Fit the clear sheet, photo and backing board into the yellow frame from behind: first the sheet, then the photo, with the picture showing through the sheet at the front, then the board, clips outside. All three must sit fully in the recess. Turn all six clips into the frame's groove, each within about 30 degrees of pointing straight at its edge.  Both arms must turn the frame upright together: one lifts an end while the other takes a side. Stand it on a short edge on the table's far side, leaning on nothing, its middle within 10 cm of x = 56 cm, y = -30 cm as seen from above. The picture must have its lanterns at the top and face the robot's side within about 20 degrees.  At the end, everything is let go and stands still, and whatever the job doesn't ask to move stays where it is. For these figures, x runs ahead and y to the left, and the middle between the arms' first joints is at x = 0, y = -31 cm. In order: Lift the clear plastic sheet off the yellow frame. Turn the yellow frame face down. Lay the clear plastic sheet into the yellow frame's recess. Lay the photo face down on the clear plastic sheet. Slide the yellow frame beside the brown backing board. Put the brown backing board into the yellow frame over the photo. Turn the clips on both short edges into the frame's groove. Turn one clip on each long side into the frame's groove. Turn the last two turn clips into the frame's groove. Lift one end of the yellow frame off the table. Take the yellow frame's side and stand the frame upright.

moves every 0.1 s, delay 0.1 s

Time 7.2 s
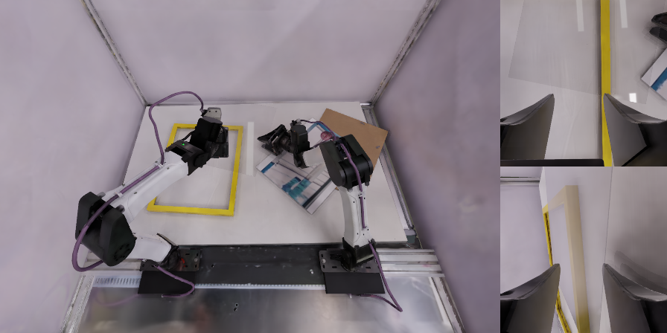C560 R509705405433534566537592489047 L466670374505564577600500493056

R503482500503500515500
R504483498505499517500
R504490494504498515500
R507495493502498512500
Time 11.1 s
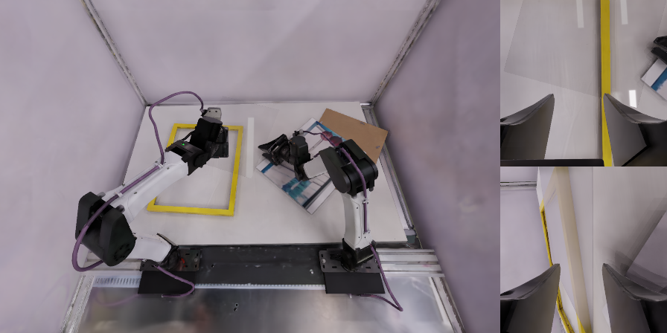C560 R510706395439536571536592484047 L466670374505564577600500493056

R501504499
R500504499
R500503499
hold
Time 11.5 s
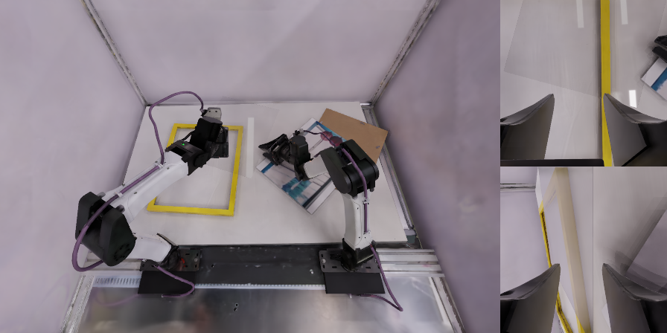C560 R510706395440537571537591484047 L466670374505564577600500493056

hold
R505502506500498500500
R510502511500495500500
R507506512500495500500
R503509514500496500500
R496512511500497500500
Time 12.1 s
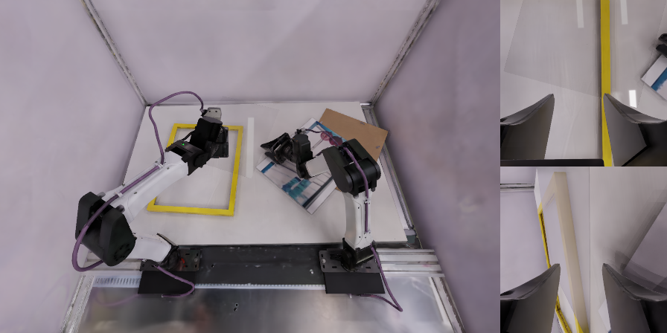C560 R513706397440537571538591485047 L466670374505564577600500493056

R490516507499496500500
R487513509499497501500
R483508514500497501500
R480504517500497501500
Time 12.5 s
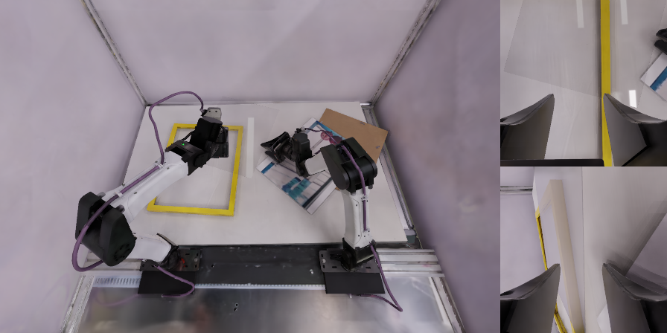C560 R513708400440537571539591485047 L466670374505564577600500493056

R478504517499497501500
R478507516
R479510515
R485505511498499502500
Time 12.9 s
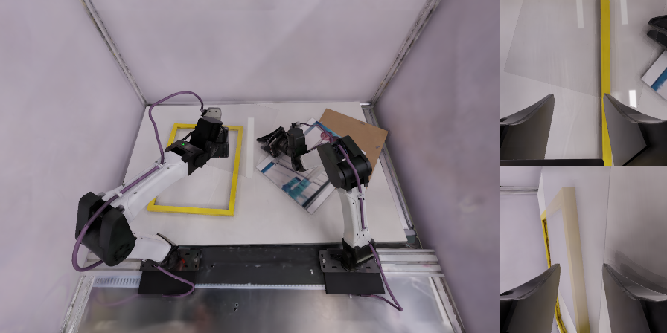C560 R507706405438535570538592487047 L466670374505564577600500493056

R489497506498499503500
R494488503500499507500
R496480503502499511500
R497476503504500516500
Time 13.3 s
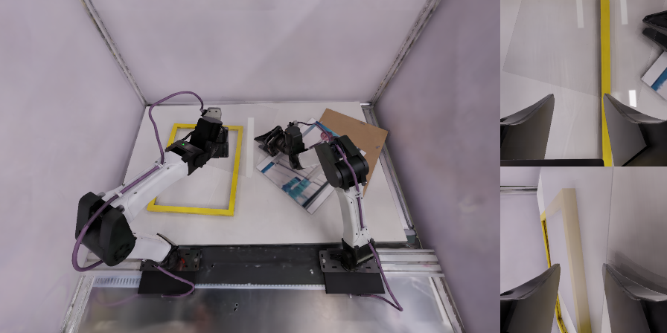C560 R506707406438536570537592486047 L466670374505564577600500493056

R497474502507499520500
R497477500507498520500
R499481501507498518500
R500489501505498513500
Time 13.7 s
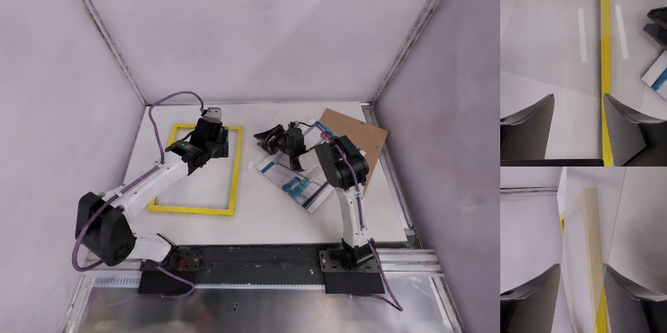C560 R505701406435525572525596490047 L466670374505564577600500493056

R501496501502498509500
R501499500501498506500
R501501500501498505500
R501502500501498504500
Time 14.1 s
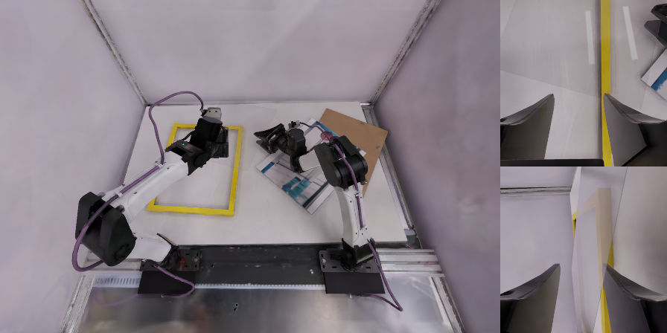C560 R504698406433519572519598492047 L466670374505564577600500493056

R501503500501498504500
R502504500
R501503501
hold
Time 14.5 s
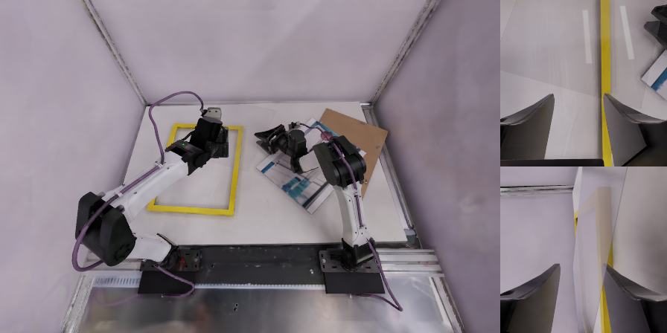C560 R505700406432517571517598493047 L466670374505564577600500493056

R499496501
R499496501
R499498501
R499498501
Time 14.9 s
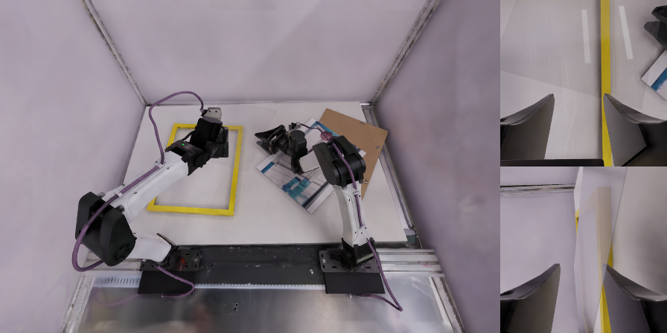C560 R505700406431516571516599493047 L466670374505564577600500493056

R499498501
R499498501
R499498501
R499498501
R499498501
R499498501
hold
R500498501
R500498501
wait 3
R499498501500501499460
R500499501500501499460
R500499500500501499467
R500499500500500499495
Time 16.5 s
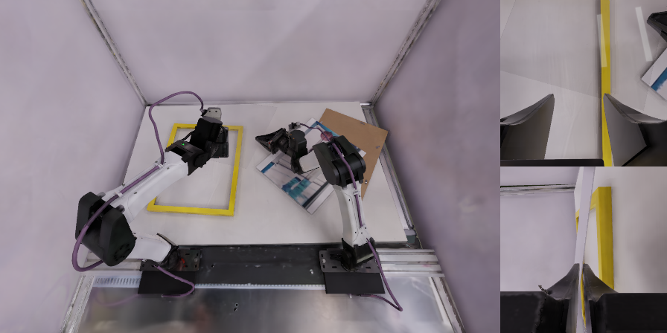C560 R505699406431516571516599493004 L466670374505564577600500493056

hold
hold
R509486494500502501500
R517472489501505502500
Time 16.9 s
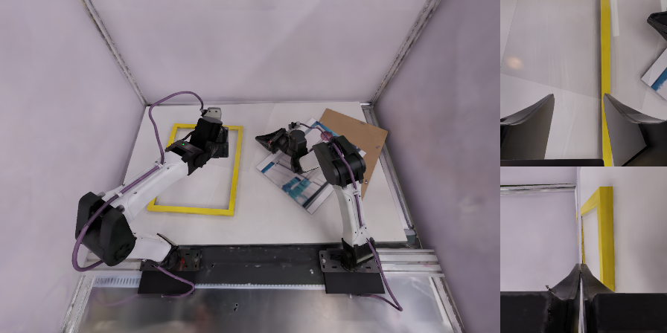C560 R505699406431515571515599494001 L466670374505564577600500493056

R536468479500508502500
R553468474501511502500
R567473473502512503500
R573478474503514502500
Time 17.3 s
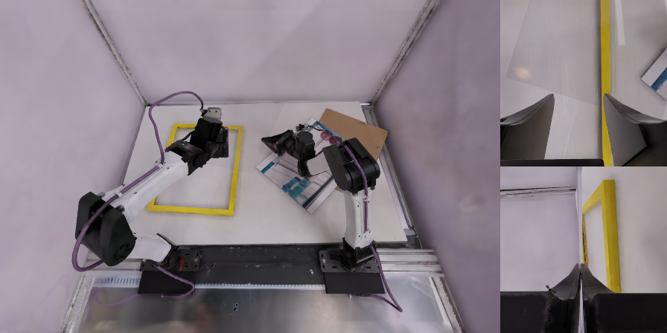C560 R514693399436518574516598490001 L466670374505564577600500493056

R572481472504513502500
R568480469505512502500
R566477469506511502500
R565476468507511501500
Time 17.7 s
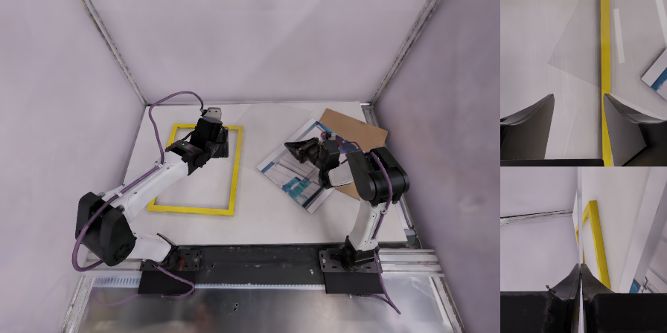C560 R537691391449522583515597484001 L466670374505564577600500493056

R564477466506511501500 L516512506
R562479464505512500500 L533524512
R558481463503515499500 L543538516
R556485463501518499500 L546541517
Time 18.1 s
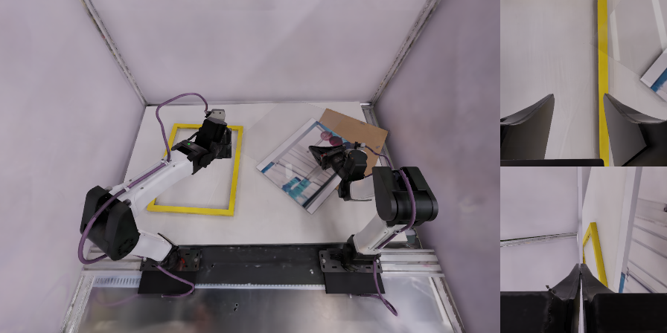C560 R560685382466519592514598484001 L470676375505566575600501493056

R545492467498516499500 L531539516504498498500
R539500474496516500500 L517538515506496497500
R529508481494513501500 L506535511506496497500
R522513484493511501500 L500537505505497498500
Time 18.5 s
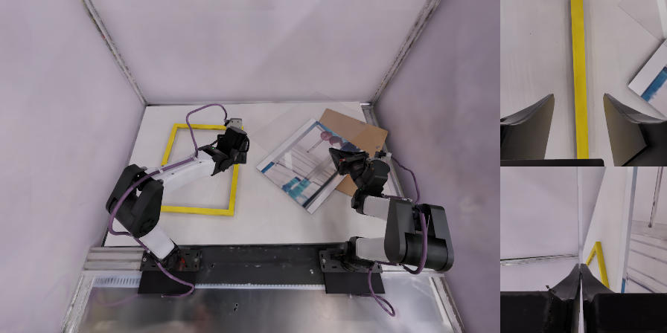C560 R575677373482516597514598486001 L480690379506567574600500491056

R515515487494508502500 L500529503504498499500
R512513490495506502500 L500521504504498499500
R508511493497504502500 L501513504504498499500
R505510494498502502500 L499510502503498500500
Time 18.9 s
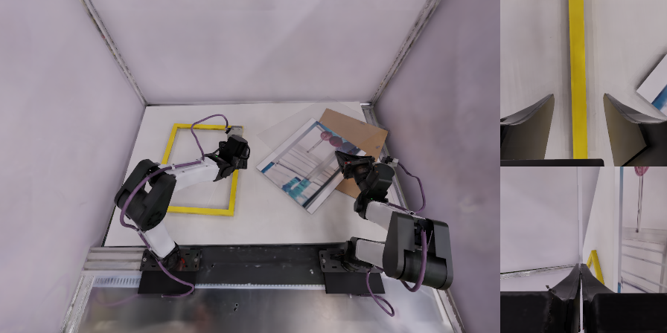C560 R579678370490520597513597481001 L481699379506566575600499492056

R502508495 L497508499
R501507495 L496507498
R501506496 L496507497
R501506496 L495508496
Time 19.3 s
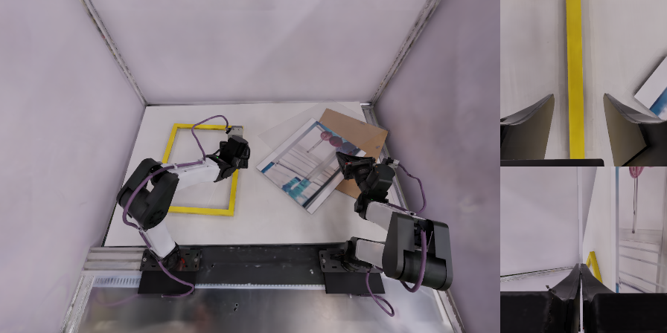C560 R580679370491521597512597480001 L482699381507564576600498492056

R501504497 L495508496
L496507496
R500497501 L498504498
R500497501
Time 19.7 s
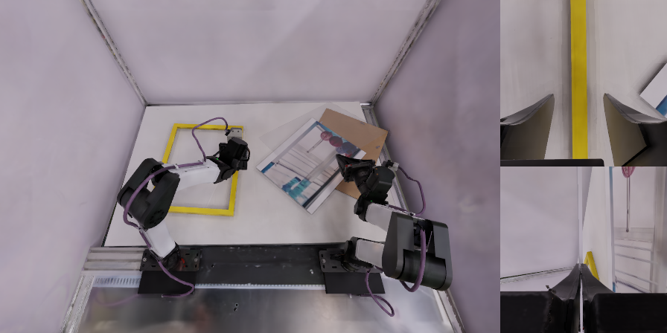C560 R580681369492522597512597479001 L480701380505565576600500494056

hold
hold
hold
R498501499
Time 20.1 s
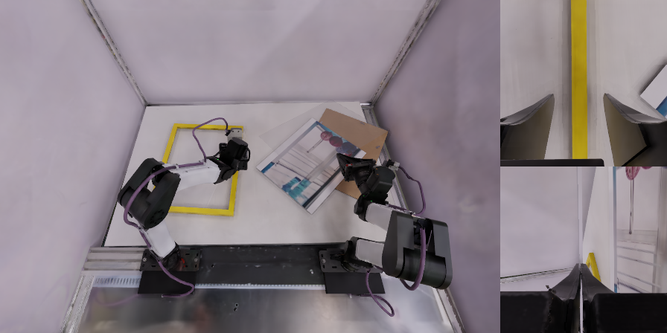C560 R581680369492521598512597480001 L480701380505564577600500494056

R498501499
R498501500
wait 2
L500509500
L500517500
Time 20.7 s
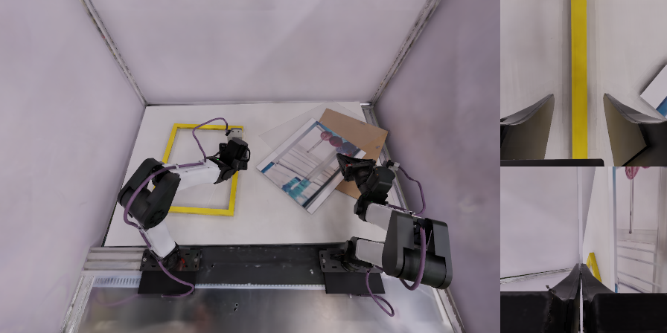C560 R580680369492521598511597480001 L480701380505564577600500494056

L500523500
L501523501
L502516503
L504510505502500498500
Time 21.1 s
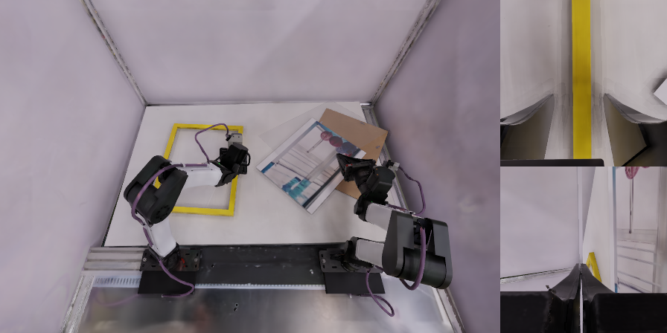C560 R580680369492521597511597480001 L480709379503566575600502494056

L504504505502500498500
L503501504
L502499503
L502499502
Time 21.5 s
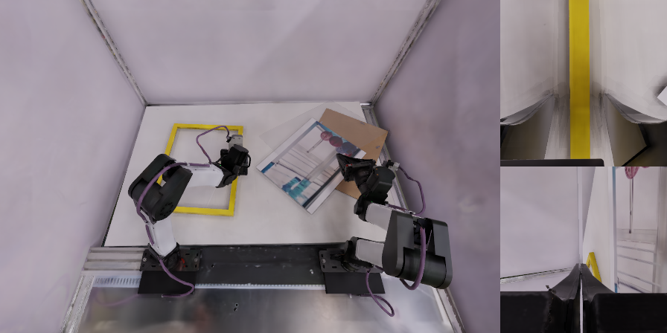C560 R580680369492521597511597480001 L480711379504565576600501494056

L501499502
hold
hold
L501500501500500499460
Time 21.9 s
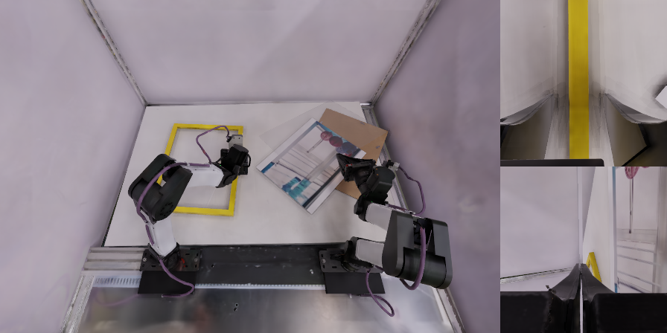C560 R580680369492521597511597480001 L480711380504565576600500494056

L500500501500500499460
L500500501500500499460
L500499500500501500479
L501499500500501500479
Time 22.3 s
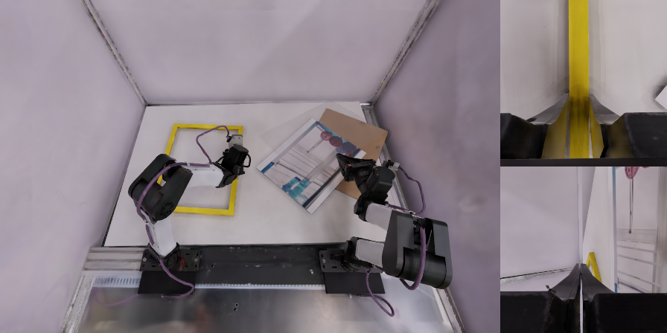C560 R580680369492521597511597480001 L480711380504565576600500494021

L501499500500501500479
L497476501500500492490
L492453503499500485490
L489430503499501478490
L485413504500499473490
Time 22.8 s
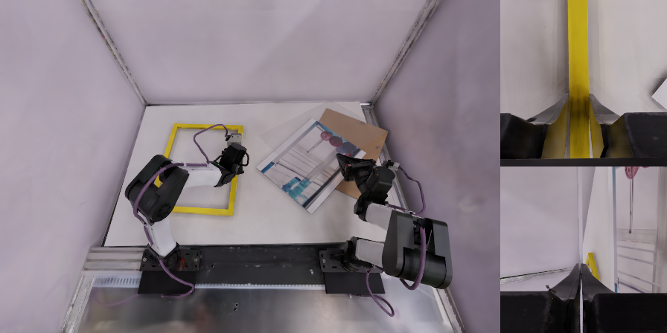C560 R580680369492521597511597480001 L480707380509565575600494493021

L483411504500500472490
L485414503499501473490
L485416504499503472490
L483415503500503472490
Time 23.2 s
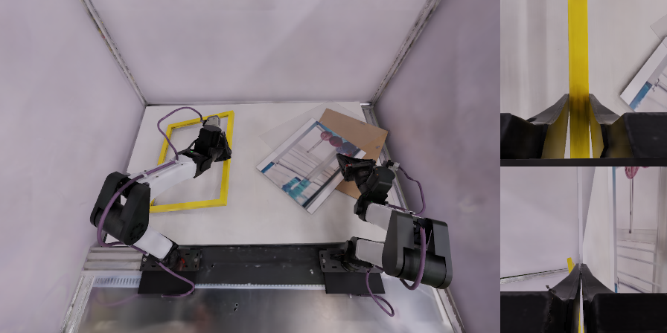C560 R580680369492521597511597480001 L472685382523562575595468498021

L480417501501504471490
L478419499501504470490
L477422498501505470490
L476424497501505469490
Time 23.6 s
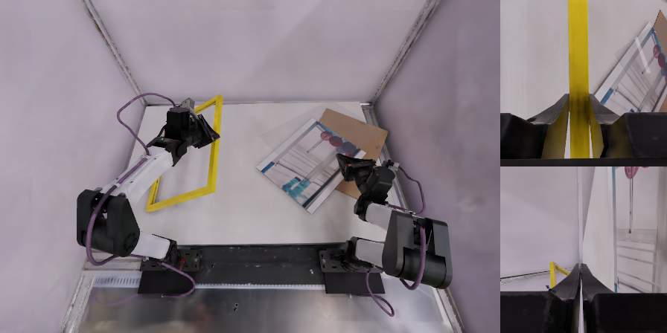C560 R580681369492521597511597480001 L462665386536555576583444502021

L476427496502505469490
L477430494502506468490
L476435492502507467490
L476438491502508467490
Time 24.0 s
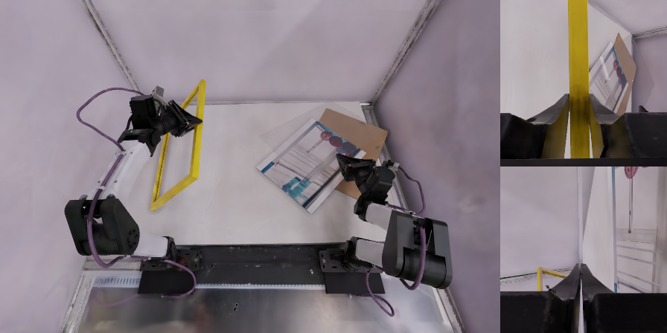C560 R580681369492521597511597480001 L448650389546543578564424504021

L476444492502508467490
L475449494503509466490
L474456496503509466490
L472461496503509466490
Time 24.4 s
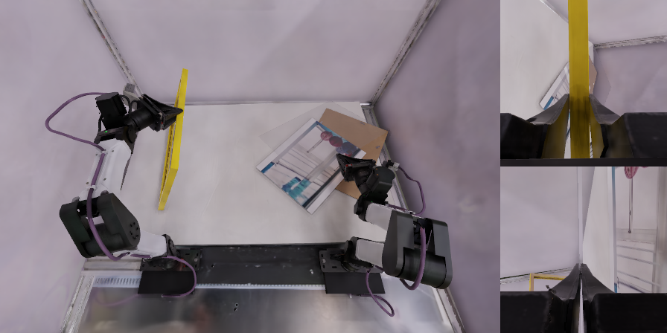C560 R580681369492521597511597480001 L435639389554527580540408504021

L475469495503509469490
L477476493503509472490
L484482492503509478490
L489487492502508483490
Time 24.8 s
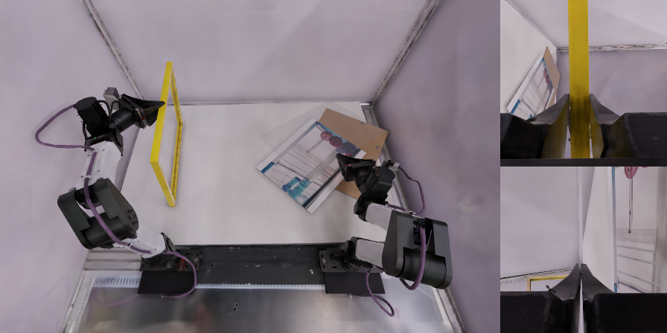C560 R580681369492521597511597480001 L423634391559509580512401502021

L498491492502507489490
L502495492502506494490
L504498493501505497490
L503501494501504499490
